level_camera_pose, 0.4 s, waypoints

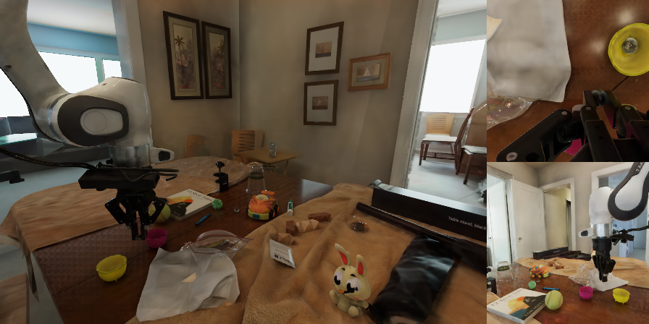R -248 306 506, -2 100 -3, -100 -2 -6, 18. Camera 385, 0 25 97, 100 0 0
R438577377498600497400498494018

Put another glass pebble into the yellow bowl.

R426581364500600500400500500000
